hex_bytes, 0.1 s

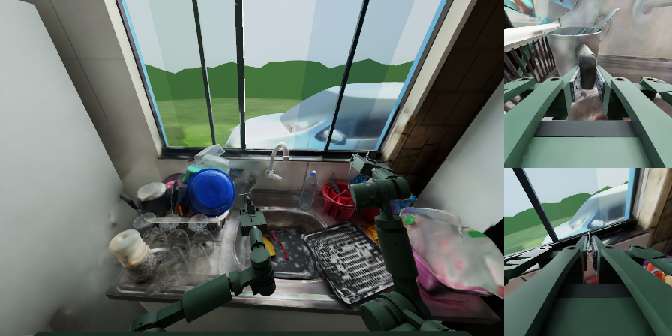R 474 339 639, 27 23 93, 93 18 -31, 6. L -16 562 563, -11 34 93, 99 0 12, 23. Base. Camera 631, 0 53 85, 100 0 0

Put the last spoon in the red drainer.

7B381180E8047FE80AF92800800800800800800C80800800800
